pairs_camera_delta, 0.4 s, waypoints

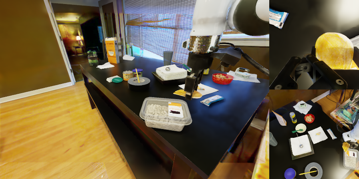R 232 19 442, 5 88 47, -65 38 -65, 67. Camera 330, -5 -89 -45

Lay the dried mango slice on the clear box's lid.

position x=-72 y=+14 z=-21 rotation rx=-1.3 ry=-0.9 rz=-0.4 grip=-40
